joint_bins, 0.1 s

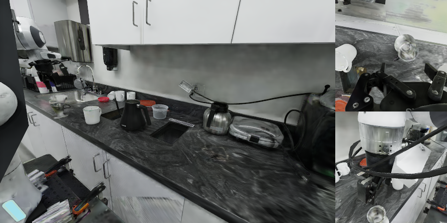R joints 15 -2 43 -127 -9 131 52, 311 455 175, 16 2 -99, -17 99 -1, 88. Camera 12 -497 362, 81 47 -34, 52 -85 7

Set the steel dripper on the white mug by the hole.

129 129 128 129 127 127 130 255
